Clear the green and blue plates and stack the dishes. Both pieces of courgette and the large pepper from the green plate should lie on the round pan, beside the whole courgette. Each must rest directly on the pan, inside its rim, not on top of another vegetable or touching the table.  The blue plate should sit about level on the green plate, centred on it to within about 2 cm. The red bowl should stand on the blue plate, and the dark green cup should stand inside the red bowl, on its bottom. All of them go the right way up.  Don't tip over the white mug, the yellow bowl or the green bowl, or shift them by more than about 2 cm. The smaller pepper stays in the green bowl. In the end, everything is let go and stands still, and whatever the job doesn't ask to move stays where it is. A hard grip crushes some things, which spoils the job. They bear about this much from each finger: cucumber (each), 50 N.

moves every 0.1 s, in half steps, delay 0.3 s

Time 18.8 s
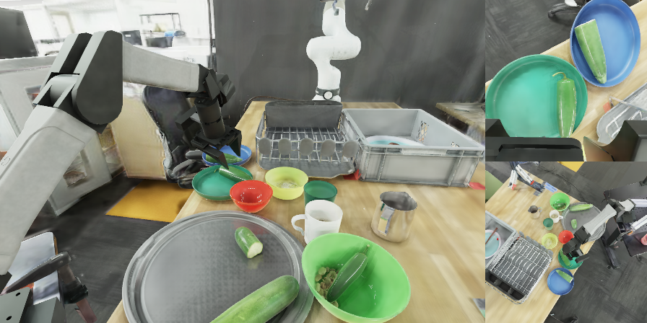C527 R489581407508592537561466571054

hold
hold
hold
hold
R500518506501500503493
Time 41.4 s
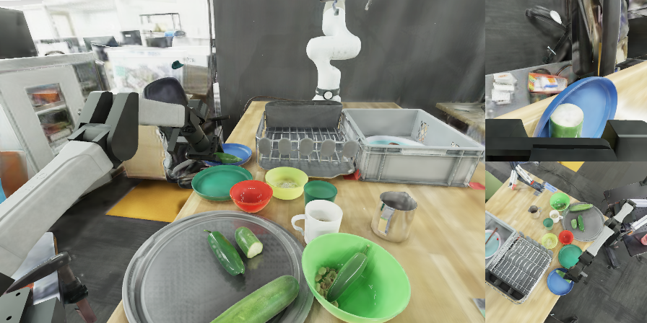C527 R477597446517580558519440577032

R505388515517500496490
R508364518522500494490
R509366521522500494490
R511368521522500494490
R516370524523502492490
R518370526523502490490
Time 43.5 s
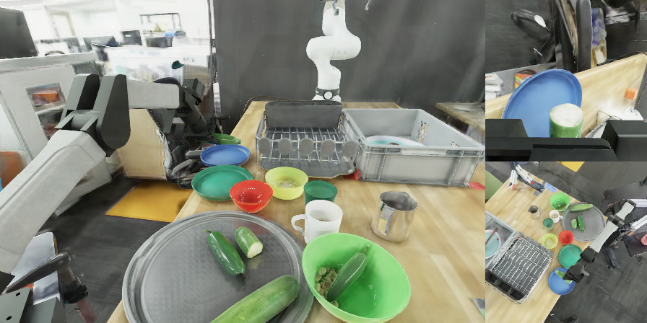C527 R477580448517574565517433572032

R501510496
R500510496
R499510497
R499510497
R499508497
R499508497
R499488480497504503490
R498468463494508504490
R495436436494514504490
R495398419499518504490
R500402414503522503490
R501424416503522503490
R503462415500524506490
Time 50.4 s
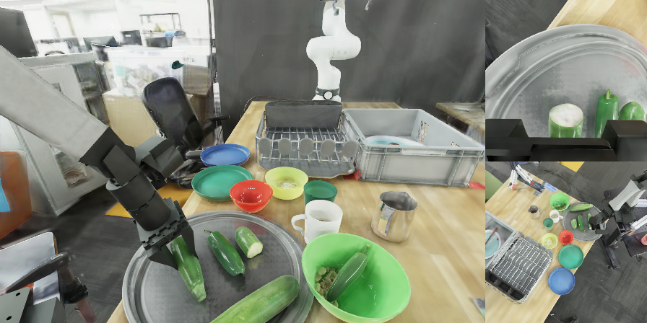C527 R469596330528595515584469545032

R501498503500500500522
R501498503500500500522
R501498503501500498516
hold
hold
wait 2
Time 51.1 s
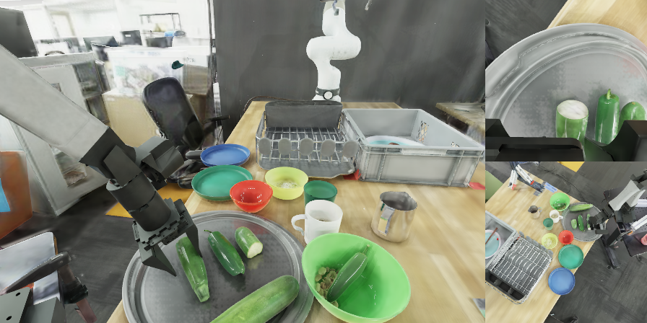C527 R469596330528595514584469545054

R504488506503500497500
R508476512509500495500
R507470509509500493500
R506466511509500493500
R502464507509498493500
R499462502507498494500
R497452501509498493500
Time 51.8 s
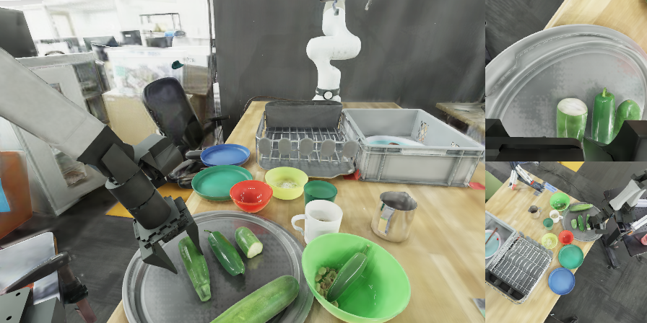C527 R469594331530594516583466544054

R496446499509498493500
R496458531510494495500
R497472563511490500500
R497480578510488502500
R493486588510486506500
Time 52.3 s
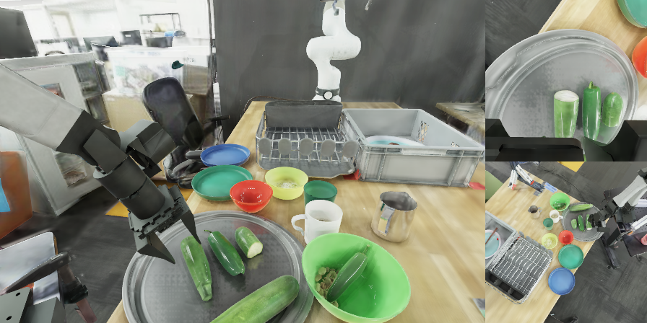C527 R469587331533592520582462543054

R489490593510484508500
R486492600512482509500
R486494574510486508500
R487494572510486508500
R487492583510484508500
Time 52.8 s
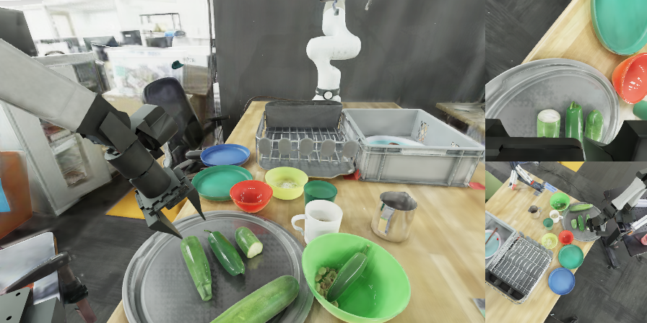C527 R470584343532591526579459545054

R486490602511482511500
R483488607511480511500
R482492605511480511500
R479492602511480511500
R478494601510480513500
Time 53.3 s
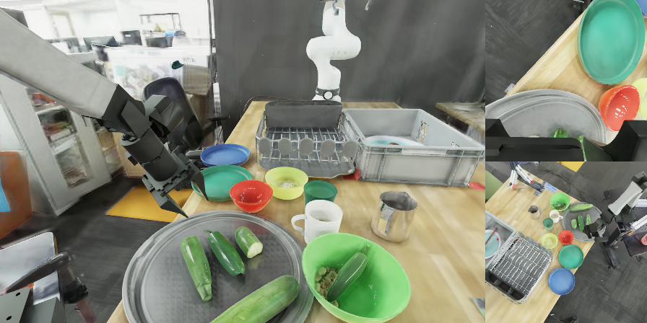C527 R470583360527591533576459550054

R479494602510480513500
R479492603511478511500
R477494603509478510500
R475494602509478510500
R477494603509476510500
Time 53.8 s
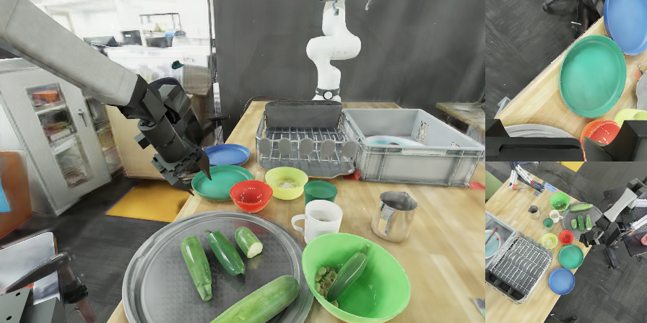C527 R470582379520589540574459554054

R478494601509476510500
R477494603509476510500
R475494602510476508500
R472494603510474508500
R472496599509474510500
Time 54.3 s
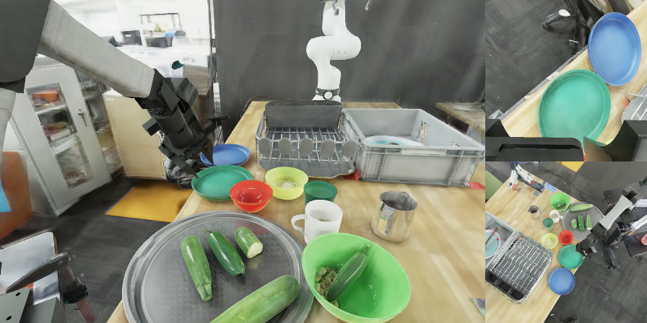C527 R470580397512588546571460558054

R473498590508476507500
R476500578508478507500
R474502565506480507500
R474504554504482506500
R475506546504484506500
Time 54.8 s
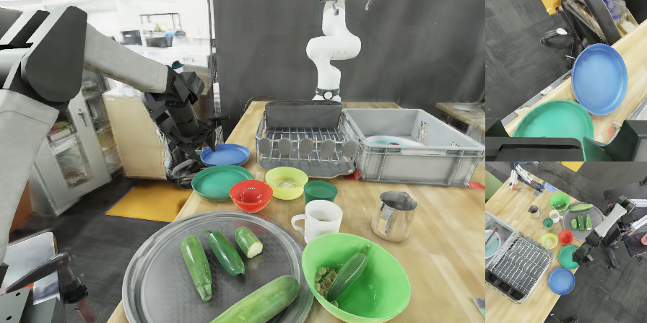C527 R469579415504585552566459563054

R475506535503484503500
R474510528503486503500
R475512527502486505500
R474514528502486505500
R475516531503486503500
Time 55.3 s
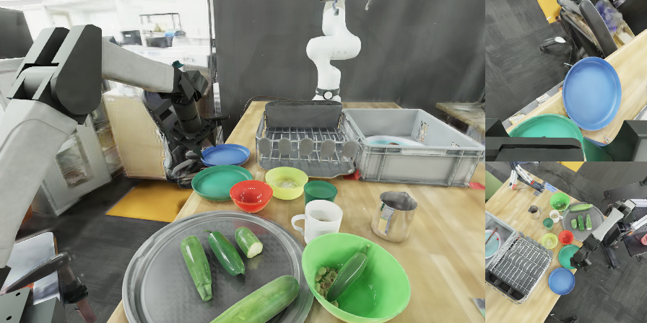C527 R469579423500584554564458564054

R474516528501486503500
R475514525501486503500
R475510520501488503500
R477506515501488503500
R477506515501490503500
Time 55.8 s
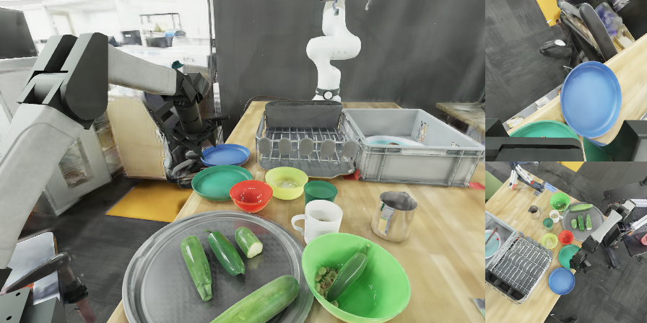C527 R469581426498583555563458565054

R477506515501490503500
R478506513501490503500
R479506509499492502500
R487504506499494502500
R494502504
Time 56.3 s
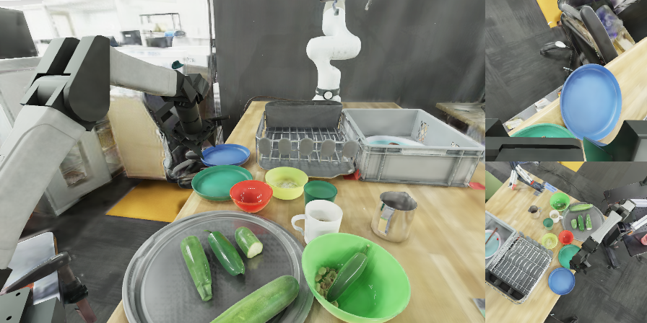C527 R468581427497583556562458566054

hold
hold
hold
hold
hold
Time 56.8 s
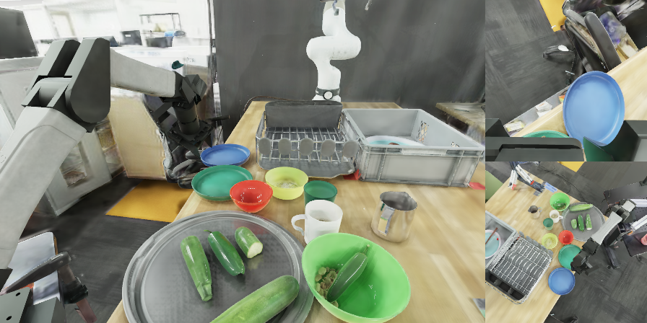C527 R465582429494583555560459568054

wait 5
R498516510500500500493
R496534522500500500493
R490548531500500500487
R485554533498500499487
R483534526500500500487
R488522525503502499494
R497514525503504499492
R501514524503504497500
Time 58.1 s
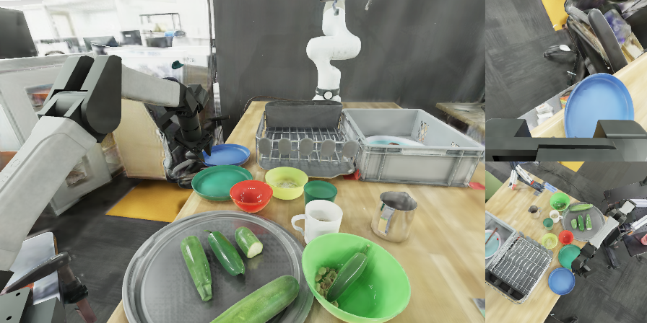C527 R465590432493584554559460570029

R498518516
R496520509
R498518510
R503514510
R505514510
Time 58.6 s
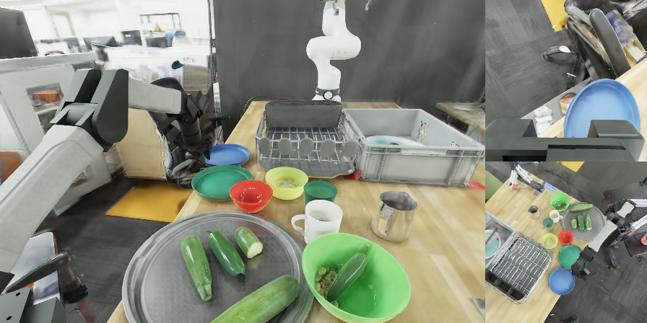C527 R464595436492583555559460570021

R505514510
R503508508
R502504505
R502498505
R502496505
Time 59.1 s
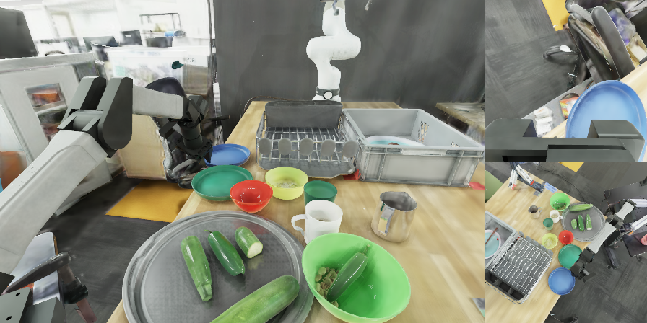C527 R464598437492583554559460570021

R503498503
hold
hold
hold
R497502501500502500479
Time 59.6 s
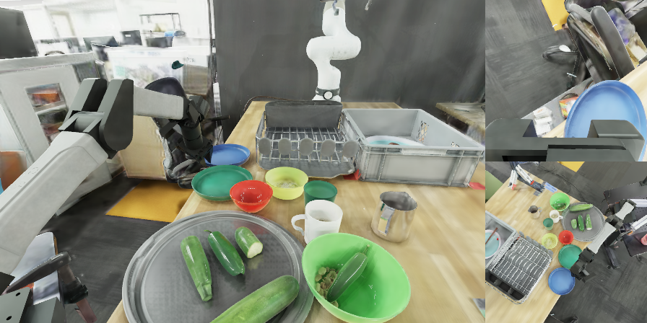C527 R464598438493583555559459570021

R497502501500502500479
R496502500499500502492
hold
hold
hold
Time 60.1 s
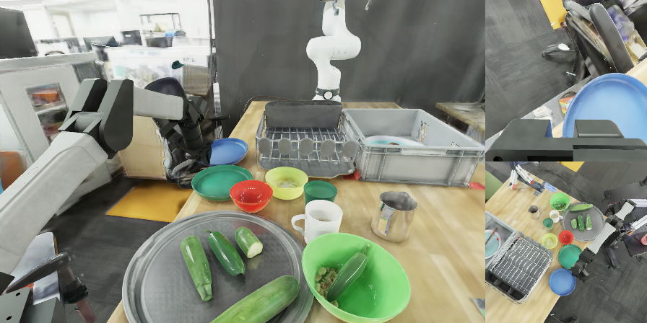C527 R464599438494583555560459569003

hold
R501486503503500499498
R502474505504500500498
R500466504505500498498
R502456507507500498498
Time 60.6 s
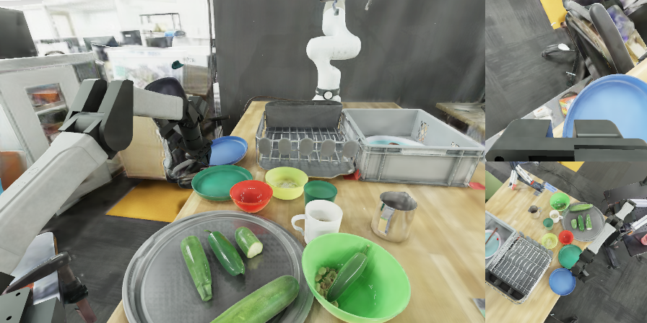C527 R464599438494583555560459568002

R502440507510498497498
R501424509512498498498
R500398511515498495498
R501372513519498495498
R501374513519498495498
R499388513517498496498
R499416508512498496498
R499436504510498497498
R498440506510498497498
R498440506510498497498
R499442504507498498498
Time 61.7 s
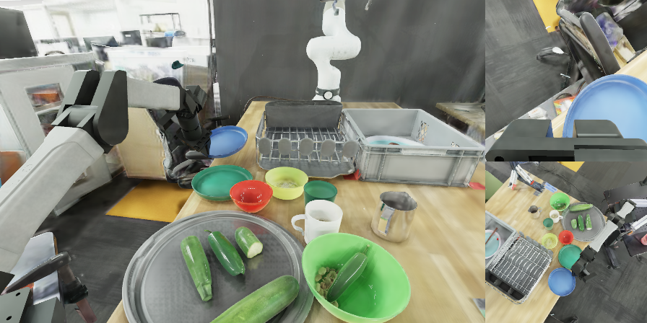C527 R465590439495581558560456567002

R497452503507498498498
R497472503
R499492502
R497512497
R498520495
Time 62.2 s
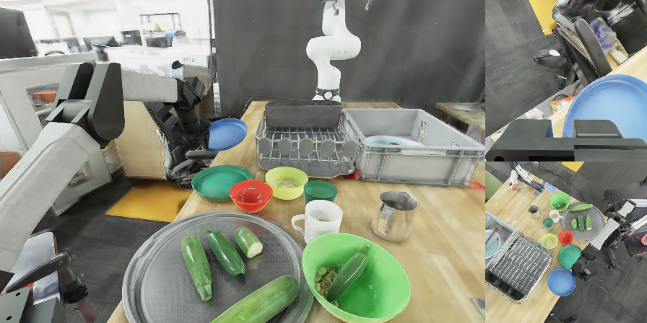C527 R465583440496579561559453565002

R500518496
R500510500
R500508500
R500508500
R500508500
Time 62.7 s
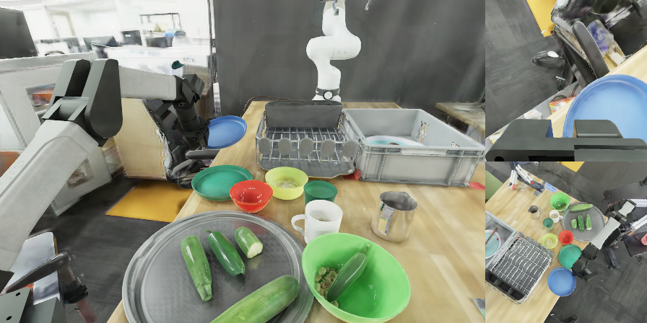C527 R465582440496579562559452565002

R500508500
R500508500
R500508500
R500508500
R500508500
R500508500
R500508500
R500508500
R497506475496514505498
R491506451492526510498
R485500423487538516498
R488466422492546516498
R494434427497552512498
R497426430500554511498
R495436425500556511498
R494454418495556513498
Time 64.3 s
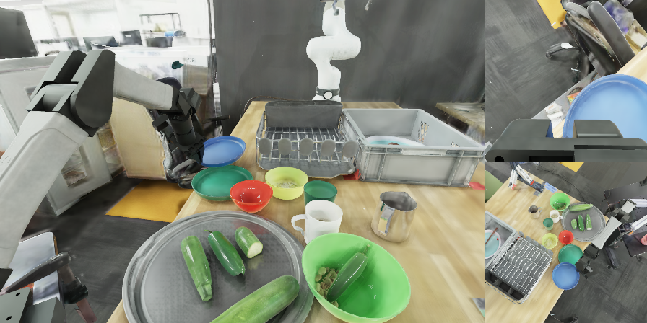C527 R460591427496585552571466561002

R491474413492556514498
R492482417492554514498
R496480440496544509498
R505490465500532504498
R509498482504524500498
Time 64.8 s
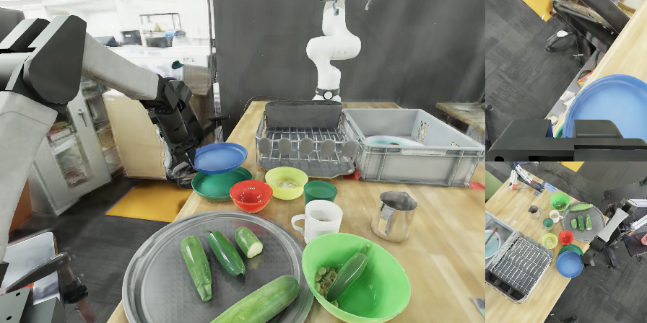C527 R457587412503588547589476539002

R510504485503520499498
R511504483501516498498
R513494488503514499498
R514494486503512497498
R517496485501510496498
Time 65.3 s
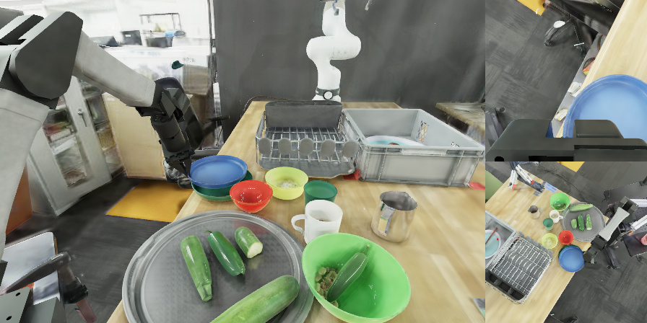C527 R455591406506590544594481527002

R520498482501510498498
R521498480501510498498
R522504476499510497498
R520508476499508497498
R518506477496508499498
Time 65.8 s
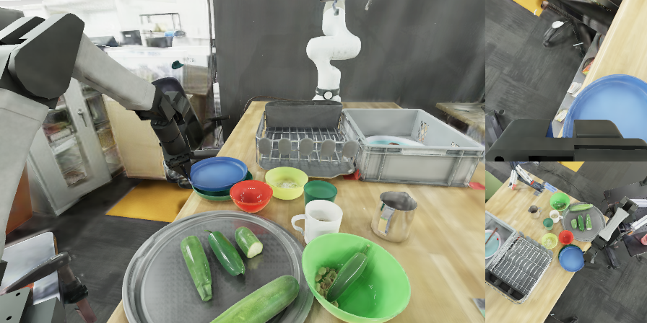C527 R455593405506589545595480525002

R518506477496508499498
R518506477496508500498
R518506477496508500498
R518506477496508500498
R518506477496508499498
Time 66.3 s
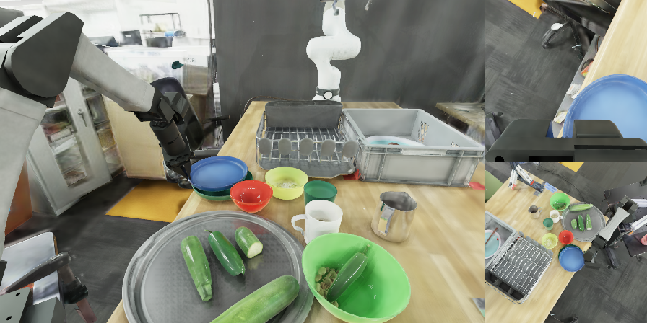C527 R455593406507588547595479525002

R518506477496508499498
R515506478494508500498
R510506485496506500498
R506506490
hold
R493496508
R492494510
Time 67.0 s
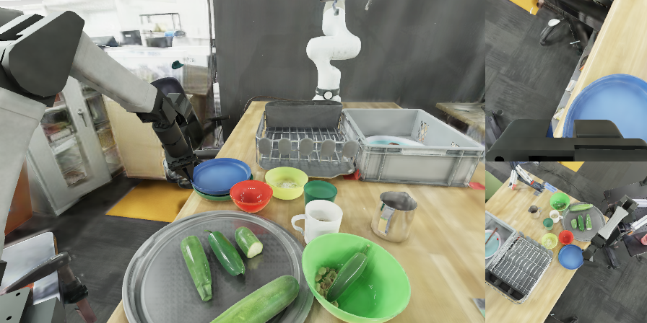C527 R458594402509589545595480522002

R494496510
R496496509
R499494508
R499494508
R499496508
R499496508
R499494508
R500496506
R502496507
R502496507
R502496507
R500498504
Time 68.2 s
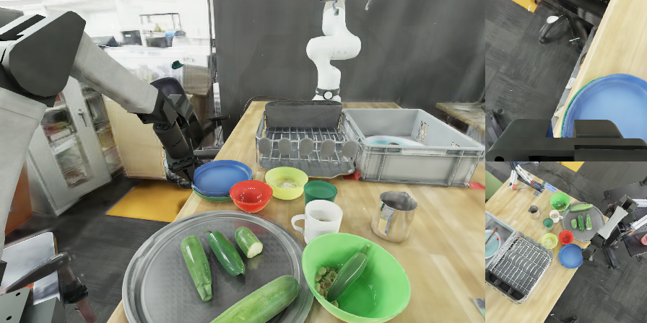C527 R458594401509589544596480521002

hold
hold
hold
R500502500499498497514
R500502500498500499513
R500502500500500500512
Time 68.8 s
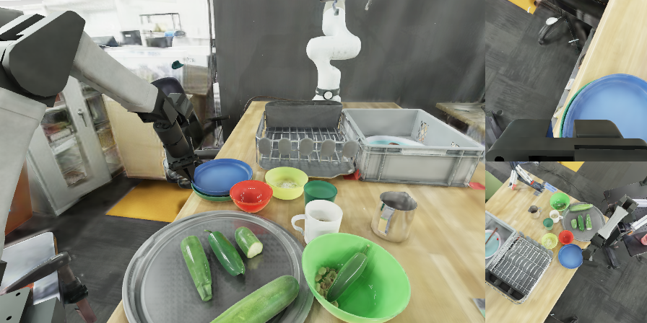C527 R458593402509589544596480521002

hold
R497506497
R497504497
R497506497
R498494499501500498500
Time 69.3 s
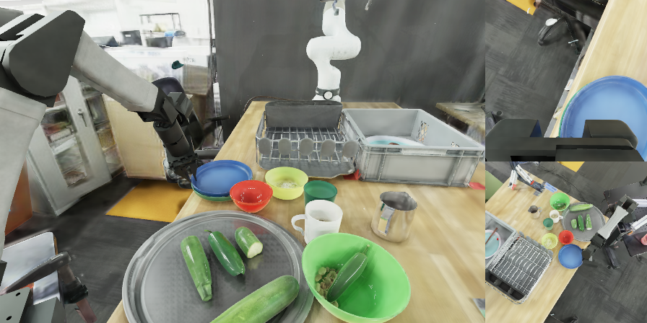C527 R459593403510589545596479521015

R499482502503500497500
R499476502
R497472501
R497460503505498498500
R495450502508498497500
R494432504510498495500
R493416506513498494500
R516418482502508490500
R539428462490516483500
R541442471491516484500
R559440470491522479500
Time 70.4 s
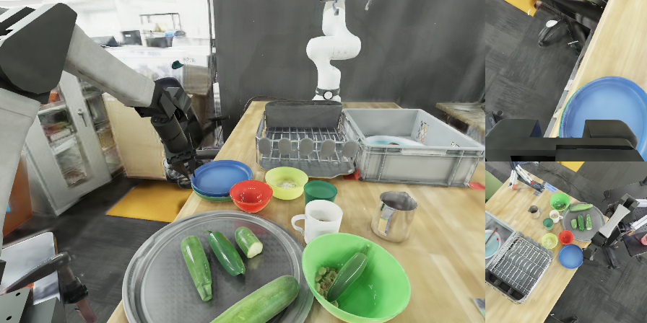C527 R458589402510589545596479521015

R567438460485528477500
R560444468491524479500
R569450461488528476500
R569456450483528478500
R560462457486526482500
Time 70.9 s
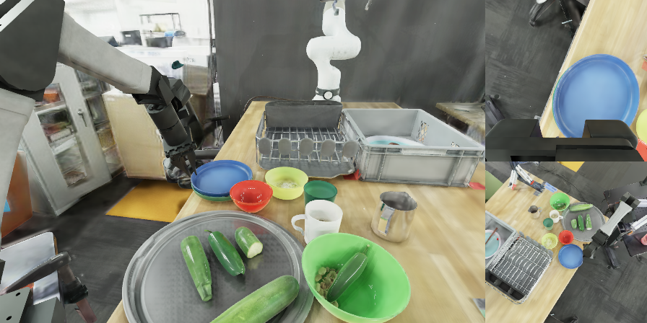C527 R463582394520593531595474517015

R560470461488526482500
R552482460486524486500
R545490462486522486500
R541492467488518487500
R534492473491516490500
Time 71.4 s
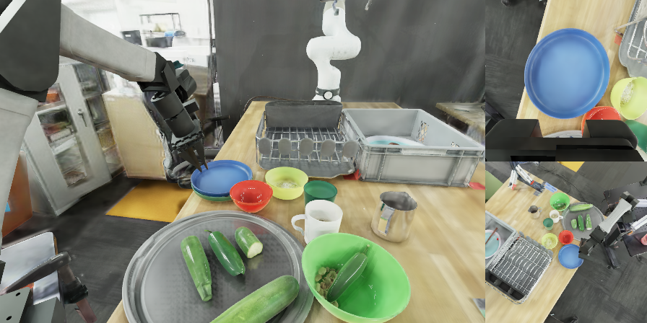C527 R472575387534592518593465509015

R531496480492514493500
R531500482494514493500
R529506481494512493500
R527506481494512493500
R527506481493512495500
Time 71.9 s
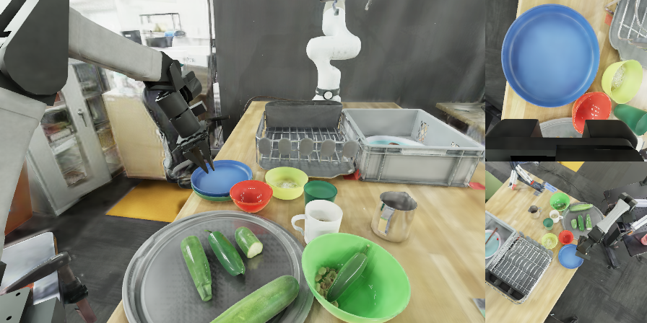C527 R476574382540591508591460505015

R524504482495512496500
R520502487497510497500
R517500490499508497500
R514498492499506497500
R514498492499506497500
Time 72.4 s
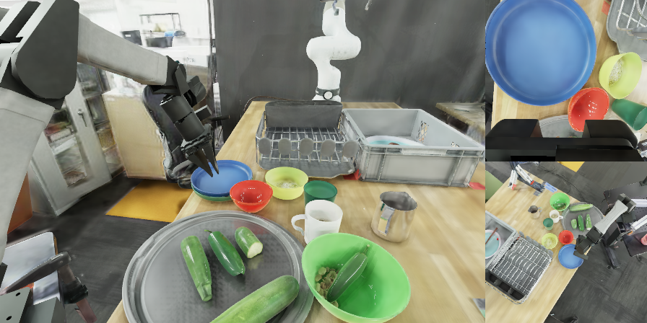C527 R479575380543590503590457503015

R514498492501506498500
R512500492
R509500493
R506500496
hold
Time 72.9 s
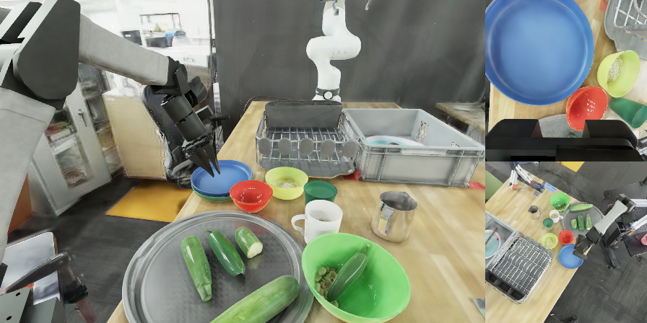C527 R480575380544590502590456502015

hold
hold
R509518499497502501513
R516536498497504501513
R524552494497506503506
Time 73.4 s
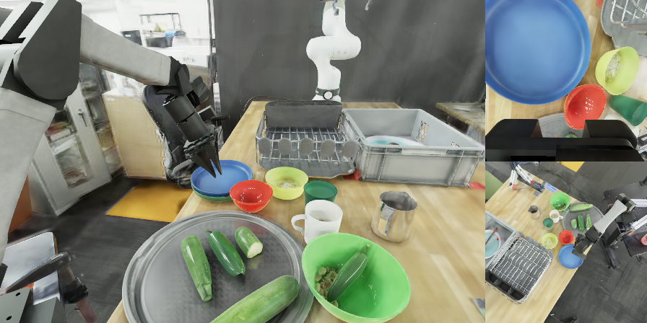C527 R481575379544590502590456500015

R524556492497506501500
R517538494
R512532496499502502500
R508530497499502502500
R510534497
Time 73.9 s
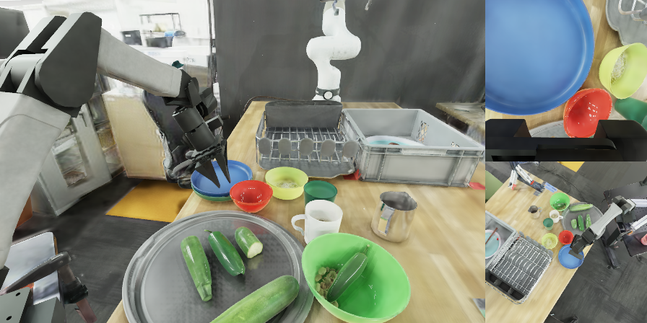C527 R485583379543590499590457498028

R508532497497502501500
R506528496
R507522498
R508518501503502499500
R509518499
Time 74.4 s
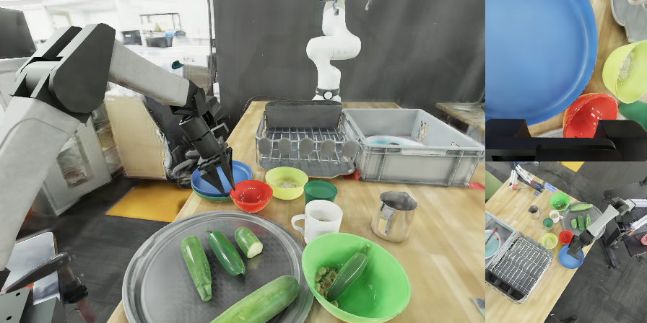C527 R487588378543590497590457497028

R508520497
R502518494
R498514493
R498512495
R498510495
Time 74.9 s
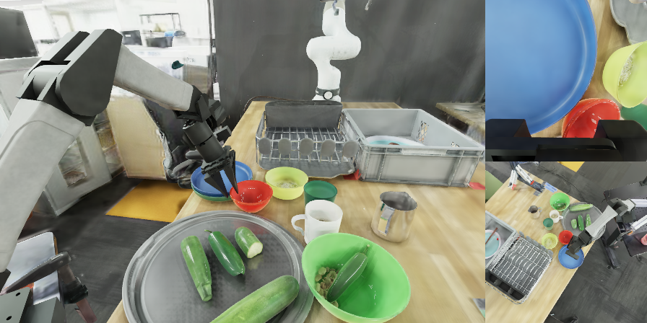C527 R489591379544590499590456495028

R498510495
R498508495
R498508495
R497508492
R497508492
R497508492
R496504494
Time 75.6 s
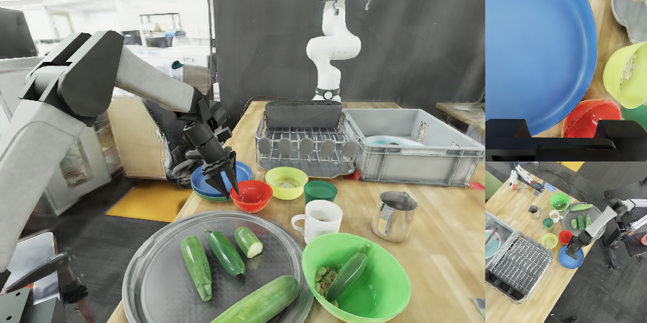C527 R489591379544590499590456494028

R497502497
hold
hold
hold
R500500500499500502472
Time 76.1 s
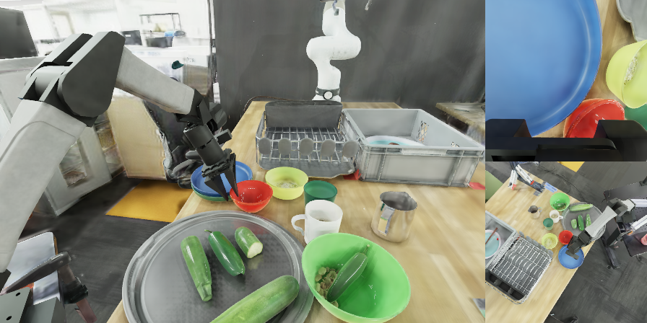C527 R489592378543590498590457495028

R500500500500500500472
R499500502500500500486
hold
hold
hold
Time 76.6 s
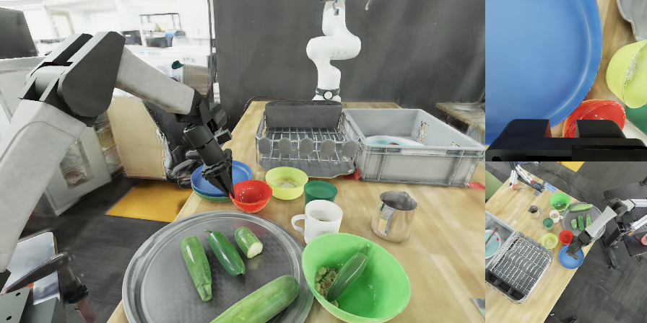C527 R489592378543590498590457495004

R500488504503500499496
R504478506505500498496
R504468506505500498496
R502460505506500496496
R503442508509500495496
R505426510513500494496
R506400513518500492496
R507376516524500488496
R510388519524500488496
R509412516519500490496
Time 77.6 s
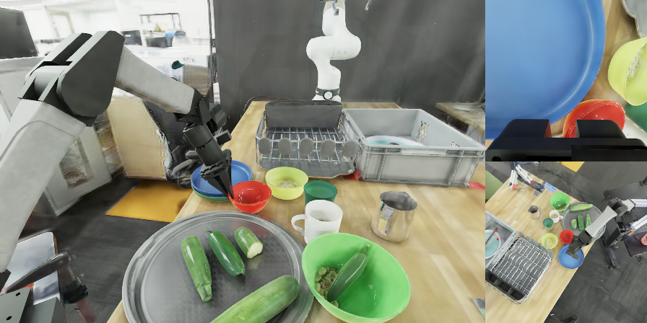C527 R488591377542590496590457496004

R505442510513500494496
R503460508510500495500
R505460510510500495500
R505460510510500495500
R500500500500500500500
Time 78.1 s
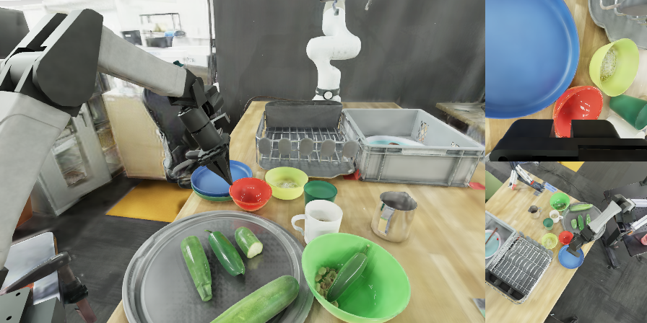C527 R489581378545589501589455493000

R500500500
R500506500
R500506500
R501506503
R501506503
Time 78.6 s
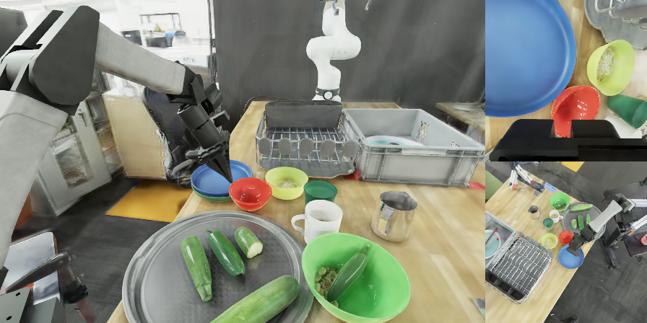C527 R489580378546589502589454493000

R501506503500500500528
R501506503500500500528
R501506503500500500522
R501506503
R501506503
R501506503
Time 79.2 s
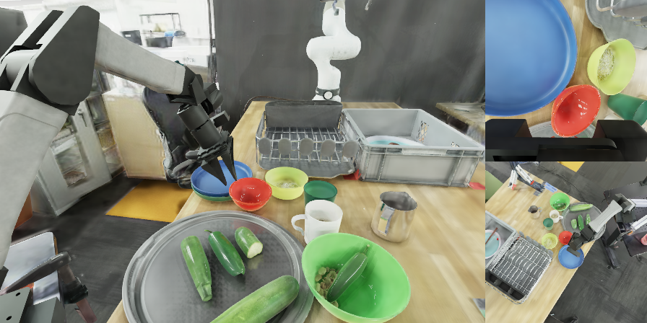C527 R489580378546589502589455493028

R502506501
R481502505497498503500
R460498508495496507500
R472520506494498509500
R483540510494502509500
R489542511495502507500
R492548503495502507500
R497544501498504506500
